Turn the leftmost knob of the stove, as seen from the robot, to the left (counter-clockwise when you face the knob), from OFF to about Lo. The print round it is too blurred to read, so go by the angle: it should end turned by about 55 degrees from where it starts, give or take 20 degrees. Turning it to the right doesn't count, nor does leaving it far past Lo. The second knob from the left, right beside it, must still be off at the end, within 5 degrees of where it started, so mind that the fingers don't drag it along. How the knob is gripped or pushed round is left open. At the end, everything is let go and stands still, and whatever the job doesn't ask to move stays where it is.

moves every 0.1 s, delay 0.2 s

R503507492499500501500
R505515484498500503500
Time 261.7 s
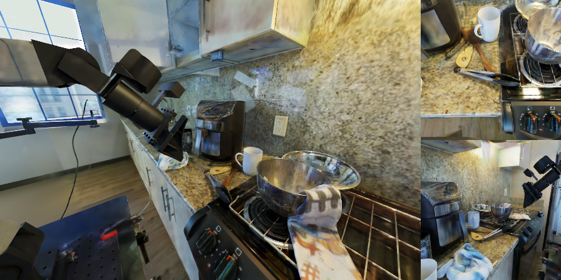C520 R475540338557568546561502421074

R508525475496500504492
R508535469494499506492
R506541468494497507500
R503531478496496506505
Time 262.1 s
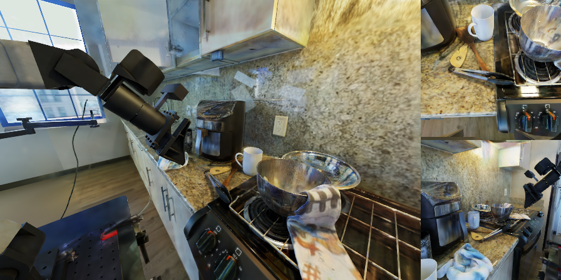C520 R478544331557570543559502419060

R504532480496495506493
R506534481496495506494
R508543476495496507500
R505539480495497507500
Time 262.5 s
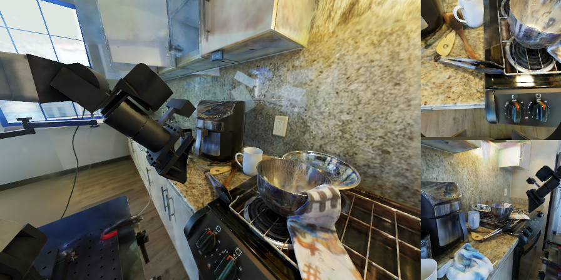C520 R481550324555573541559501419058

R505540482495496507495
R508539484495495506495
R511545480495496507500
R507539483496497507505
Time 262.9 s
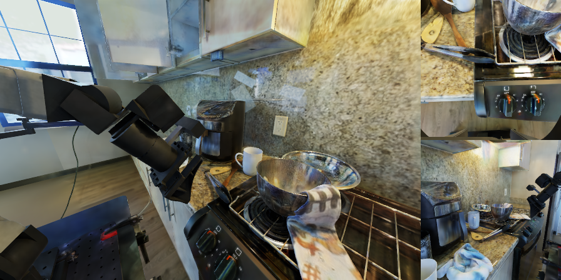C520 R484560317550578537559500420049

R507541488496497507494
R509541492496496506494
R512546492496497506500
R508541492496498506505
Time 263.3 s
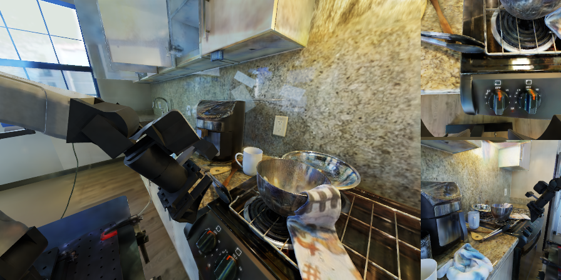C520 R488570312546582534560500420043

R506537496497498505500
R507531501498498503500
R507530503498499502500
R505530503498499503500
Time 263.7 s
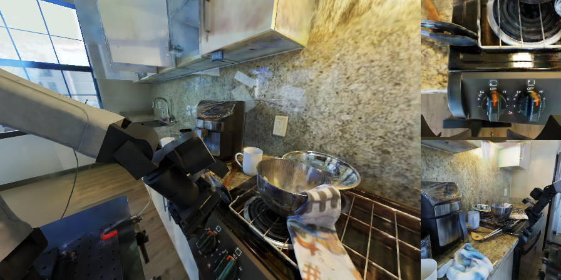C520 R492579311542585532561500421049

R502526502498500503500
R500523501498500503500
R499521501498500503500
R498520501498500503500
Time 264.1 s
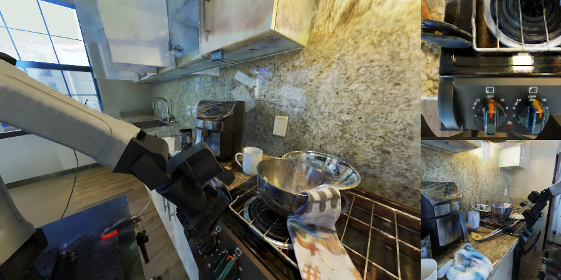C520 R495584312542585532561500421049

R497521501498500504500
R496521501498500504500
R496520501499500504500
R495517500499500503500
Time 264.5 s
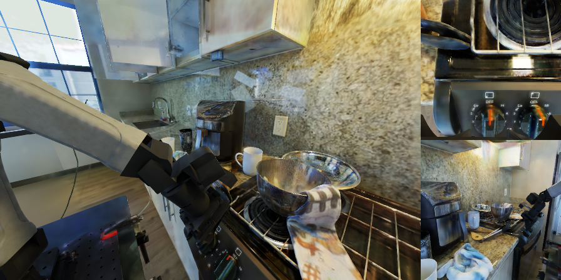C520 R496587313542585532562499421049

R494515499499500503500
R493514499499500504500
R491514499499500504500
R490514498499500505500
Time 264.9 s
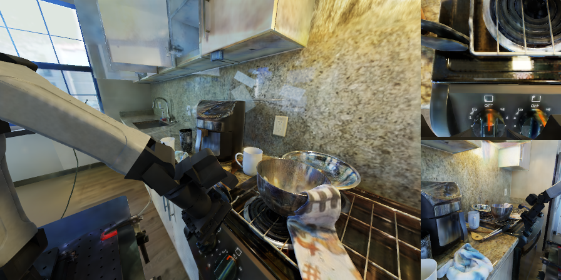C520 R497588314543585532562499421049

R491514498499500505500
R491513499499500504500
R493509499499500503500
R496504500
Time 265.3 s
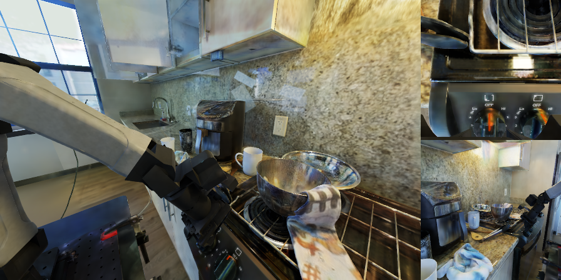C520 R496590313540586532562500421049

hold
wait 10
R502500500500500500488
R503501499499500500488
R503500499499500500461
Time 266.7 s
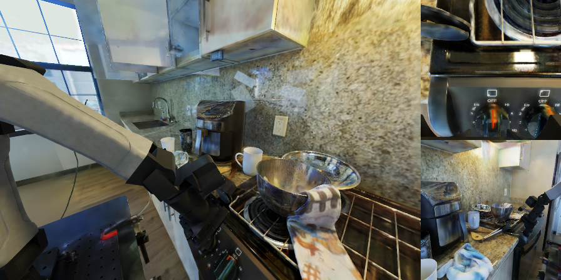C520 R495592313539587531562500421040

R503499500500500500470
R502498501500500499475
R501498503501499500482
R501498502501499500483
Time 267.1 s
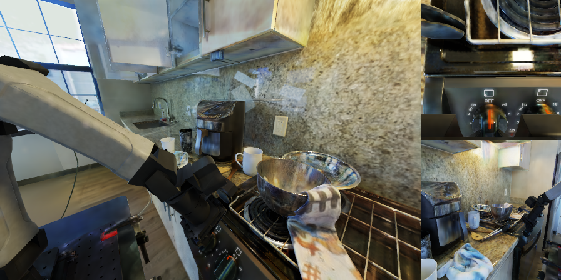C520 R495592313539587529561499421019

R501498502501499500483
R501498502497491497490
R501498502493482494490
R501498502486466488490
R501498502480454483490
R501498502476445480490
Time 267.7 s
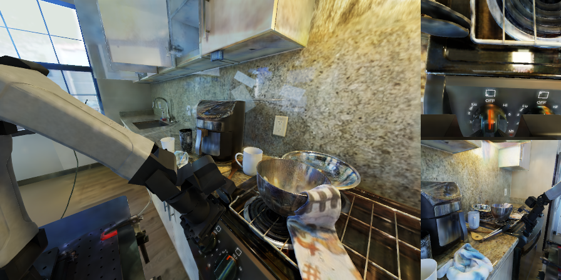C520 R495592312539588529569493428019

R501498503474440478490
R500498503478447481490
R500498503481454484490
R499498504488469489490
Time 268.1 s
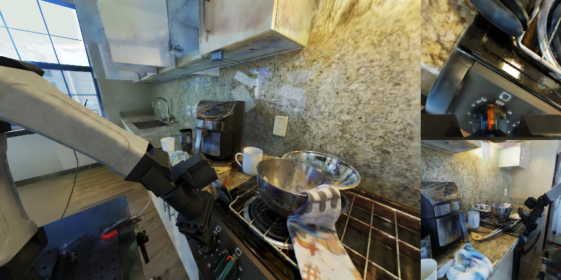C520 R496592312539588528591467475019

R499498504494480493490
R498499504497488496490
R498499504499492497490
R498499504500494497490
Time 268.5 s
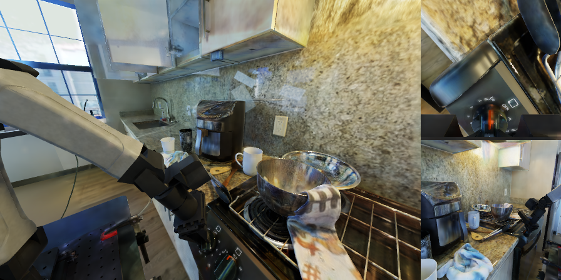C520 R496592312539588528592460499019

R498499504501495498490
R498499504501495498490
R498499504501496498490
R498499504501496498490
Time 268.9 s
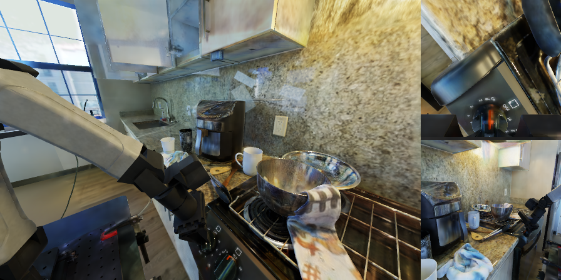C520 R496592312539588528591459502019

R498499504502498499490
R498499504
R498499504
R498499504
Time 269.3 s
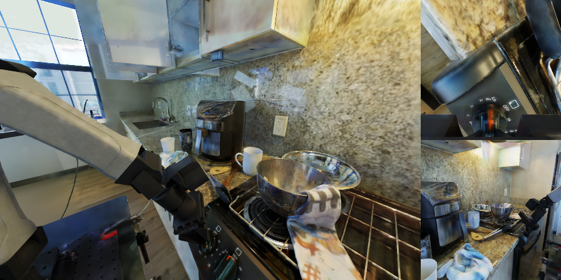C520 R496592312540587528590457505019

R498499504
R498499504502499501516
R498499503502499501516
R498499504502499501515
R500500497
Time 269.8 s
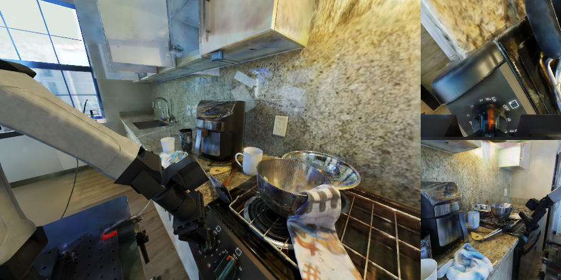C520 R496592314539587531590458505035

R502501489496504500500
R503501488496504499500
R502501489496504499500
R502501490496503500500
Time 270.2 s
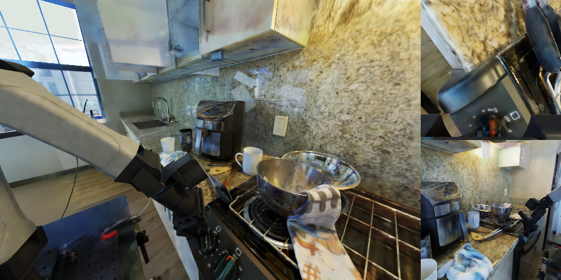C520 R495591316538586535591458506032

R499496490497503500516
R495491490498502500516
R489478488499501500523
R483468487500500501512
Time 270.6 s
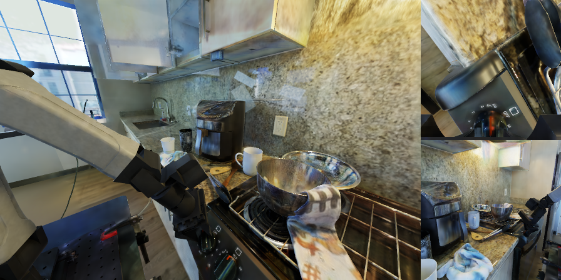C520 R496591314539587531590457505051

R479463485499500502520
R476463484499499503509
R480470488499498504507
R484476492499498503500
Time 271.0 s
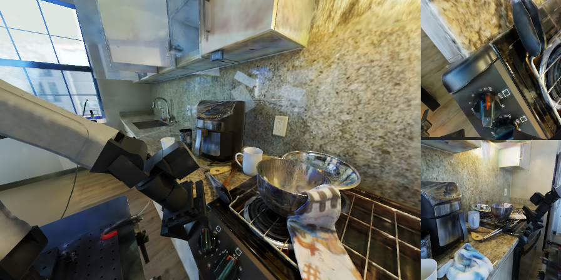C520 R491579309542586530589455503076

R489487497499497503500
R492495500500497503500
R496498502500497503500
R499497503
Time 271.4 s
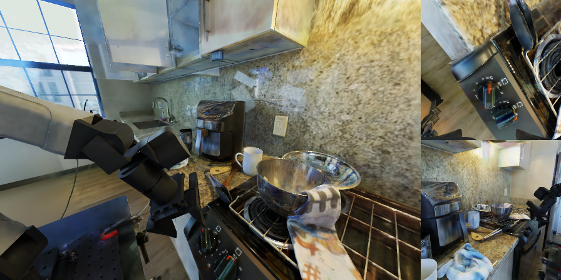C520 R487574306541587529590457503074

R501496503
R502495504
R503496503
R501498503
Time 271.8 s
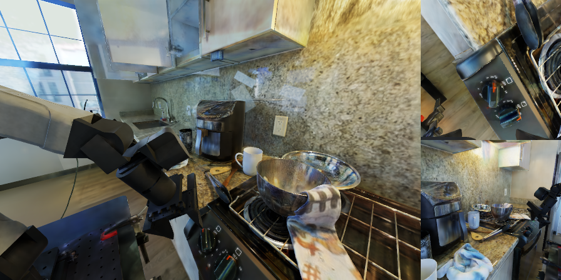C520 R487574306539587529590458504074

R500501501
R499502500
R500502500
hold
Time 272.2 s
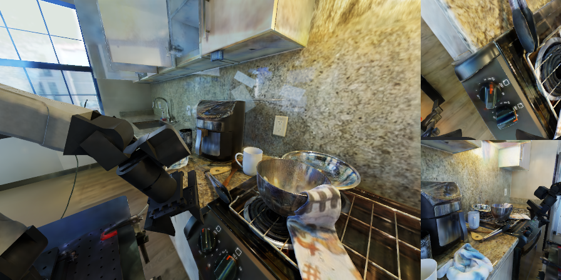C520 R487573307539587531590457505074

hold
hold
hold
hold
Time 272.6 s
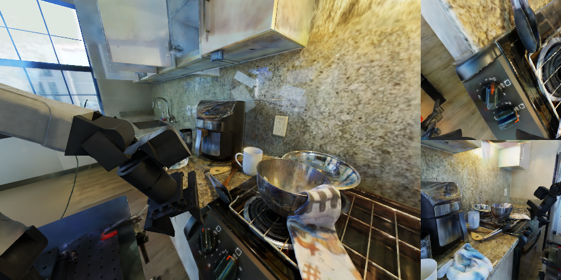C520 R487573307538587531591458505074

hold
hold
hold
hold
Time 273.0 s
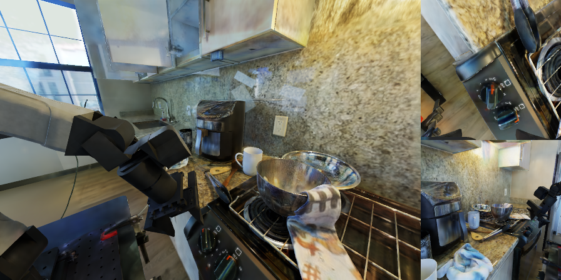C520 R487573307538587531591458505074

hold
hold
hold
hold
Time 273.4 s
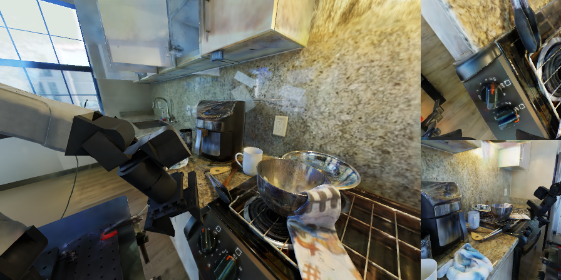C520 R487573307538587531591458505074

hold
hold
hold
hold
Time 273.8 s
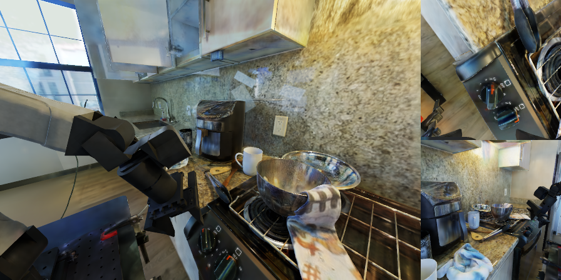C520 R487573307538587531591458505074

done
